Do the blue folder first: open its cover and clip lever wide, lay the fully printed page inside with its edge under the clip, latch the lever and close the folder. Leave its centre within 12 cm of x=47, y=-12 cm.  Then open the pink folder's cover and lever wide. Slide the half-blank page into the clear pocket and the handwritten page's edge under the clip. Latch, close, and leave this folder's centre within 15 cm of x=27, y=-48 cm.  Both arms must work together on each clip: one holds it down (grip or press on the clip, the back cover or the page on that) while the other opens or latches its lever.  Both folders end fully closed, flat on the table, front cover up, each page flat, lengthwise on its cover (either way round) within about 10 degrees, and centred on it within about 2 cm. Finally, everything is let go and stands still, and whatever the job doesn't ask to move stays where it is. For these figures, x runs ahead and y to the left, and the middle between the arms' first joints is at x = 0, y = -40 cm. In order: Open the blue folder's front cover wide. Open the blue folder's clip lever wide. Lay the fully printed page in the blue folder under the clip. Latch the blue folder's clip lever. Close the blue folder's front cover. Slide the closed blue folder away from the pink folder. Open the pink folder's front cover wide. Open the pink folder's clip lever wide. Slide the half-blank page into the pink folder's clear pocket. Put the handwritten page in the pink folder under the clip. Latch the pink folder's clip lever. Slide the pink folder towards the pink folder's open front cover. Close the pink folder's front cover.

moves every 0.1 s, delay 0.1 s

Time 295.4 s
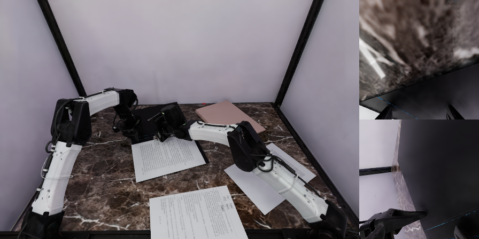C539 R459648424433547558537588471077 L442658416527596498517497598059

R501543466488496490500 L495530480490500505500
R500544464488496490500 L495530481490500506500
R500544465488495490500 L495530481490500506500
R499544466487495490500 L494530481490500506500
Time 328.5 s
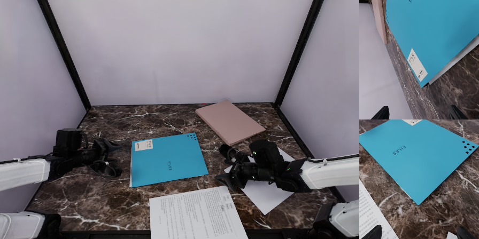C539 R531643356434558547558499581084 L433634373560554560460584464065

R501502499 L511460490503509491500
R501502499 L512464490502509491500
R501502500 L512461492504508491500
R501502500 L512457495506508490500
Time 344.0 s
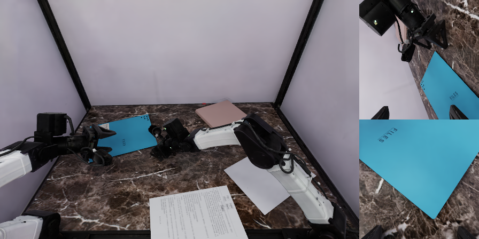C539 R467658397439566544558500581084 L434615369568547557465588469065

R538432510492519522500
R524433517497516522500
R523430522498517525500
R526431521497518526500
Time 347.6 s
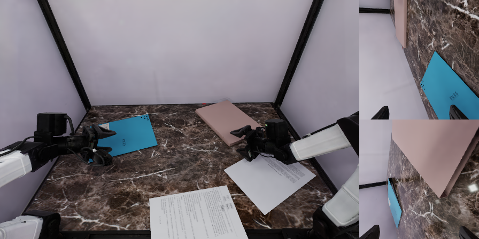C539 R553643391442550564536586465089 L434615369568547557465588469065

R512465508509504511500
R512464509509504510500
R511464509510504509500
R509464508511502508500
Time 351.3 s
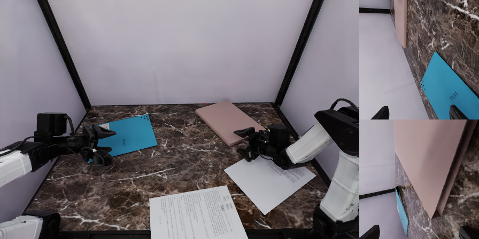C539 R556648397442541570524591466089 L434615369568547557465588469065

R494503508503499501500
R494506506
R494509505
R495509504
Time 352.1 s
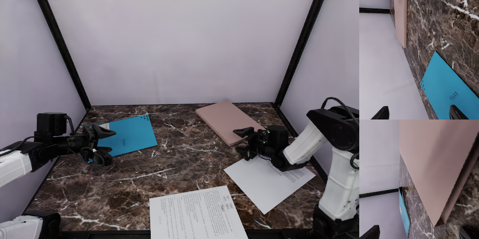C539 R556648399441537572523593472089 L434615369568547557465588469065

R496510501
R496510500
R498510498497500499500
R499510496496500499500
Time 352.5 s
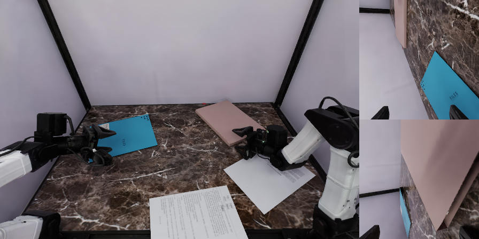C539 R555648400440536572523593473089 L434615369568547557465588469065

R500510496496500499500
R500510496496500499500
R500510496496500499500
R498501497496500499500
R497493498496500499500
R495490500496500499500
R495488501497500499500
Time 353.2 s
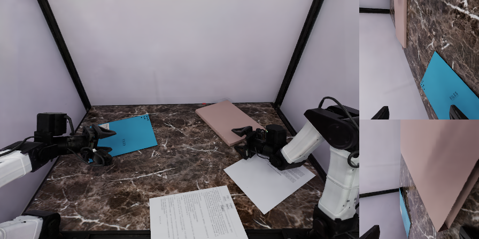C539 R554648400441537572523593471089 L434615369568547557465588469065

R495489504
R495490506
R495491508
R496491506
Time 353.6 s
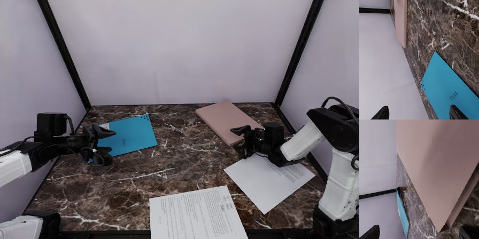C539 R553648401441541570525591468089 L434615369568547557465588469065

R497490506
R499490505503500502500
R499490505503500502500
R499490505503500502500
R499490505503500502500
R499490505503500502500
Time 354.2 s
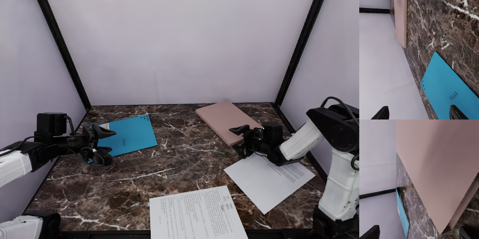C539 R552648401441541570525591467089 L434615369568547557465588469065

R499491504503500501500
R500491504503500501500
R500492503
R500493503
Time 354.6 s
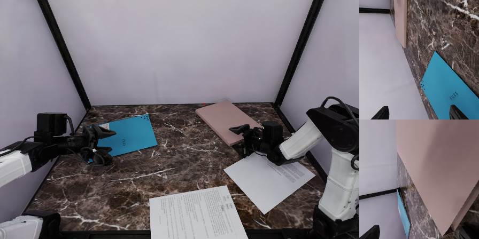C539 R552648402441540570524591468089 L434615369568547557465588469065

R500494502
R500494502
R500494502
R500494502
R500495501
R500495501
R501496501
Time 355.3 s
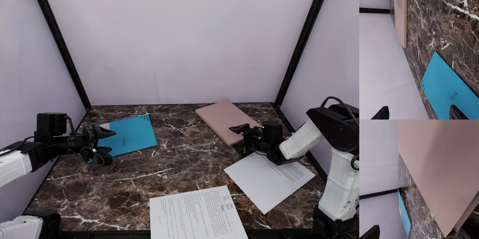C539 R552647402441540570524592469089 L434615369568547557465588469065

R501497500
R500497500
R499498499
R499498499
R500498500
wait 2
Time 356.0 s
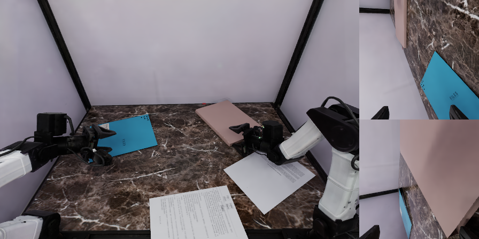C539 R552646402441539571524592469089 L434615369568547557465588469065

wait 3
R499501501
R498500503
R498502505
R498503506
R497507506
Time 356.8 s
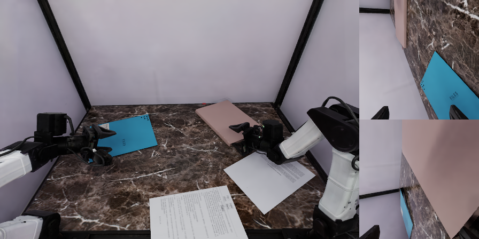C539 R552645403441538571523593470089 L434615369568547557465588469065

R497510506
R496511508
R495512508
R494512509
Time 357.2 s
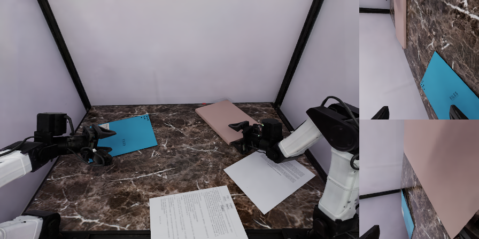C539 R552645405441537571523593471089 L434615369568547557465588469065

R494511508
R495511507
R497511505
R498510504
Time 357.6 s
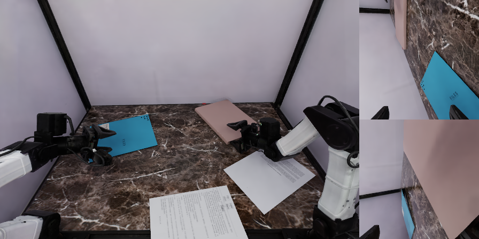C539 R550645406440537571523593471089 L434615369568547557465588469065

R499510503
R499510503
R499510503
R499509503
R500507502
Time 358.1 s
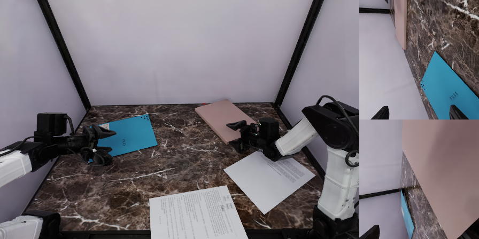C539 R549646407439537570523593471089 L434615369568547557465588469065

R502506501
R503504500
R502503500
R502502500
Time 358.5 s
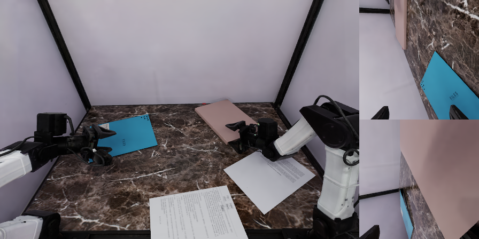C539 R549647407439538570523592470089 L434615369568547557465588469065

R502502500
R502502500
R502502500
R502502500
R502501500
R502502500
R502501500
R502502500
R501501501
R500502502
R499501503
R498501505
R496499503
R494499500
R493499498499496501500
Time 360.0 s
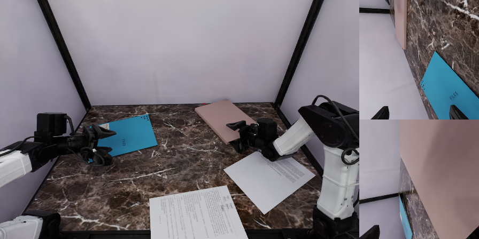C539 R551648409443538573523592470089 L434615369568547557465588469065

R492499497499496501500
R492499497499496501500
R492499497498496501500
R492499496498496501500
R493500496498496501500
R494500496499496501500
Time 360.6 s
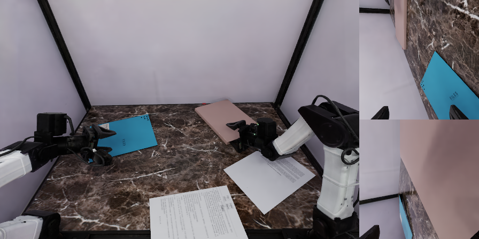C539 R550648409443539573524592469089 L434615369568547557465588469065

R496499497499497501500
R497499498
R498499499
R499500499
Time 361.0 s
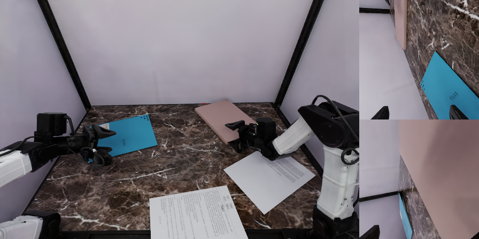C539 R549648409441539571524592469089 L434615369568547557465588469065

hold
hold
R500500499500500500483
R500500499500500500483
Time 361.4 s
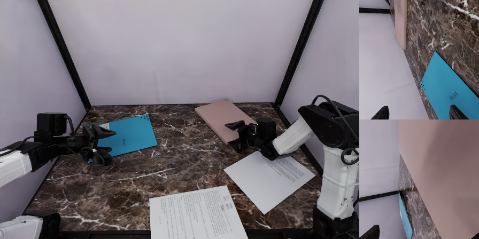C539 R549648409441539571524592469086 L434615369568547557465588469065

R501500500501500500470
R501498501502500500481
R501498501502501500470
R502499502502501500481
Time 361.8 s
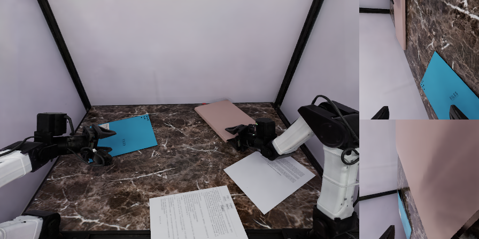C539 R548649408440540569524592468052 L434615369568547557465588469065

R502499502502501500470
R503499503502501500481
R503500503502502500470
R503500503502502500481
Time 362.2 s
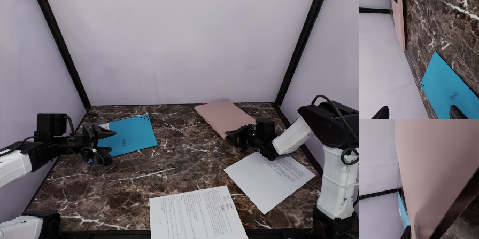C539 R548649407439540569524592468015 L434615369568547557465588469065

R504500504502502499489
R506504504501502498491
R507505503501502497491
R506505503501502497491
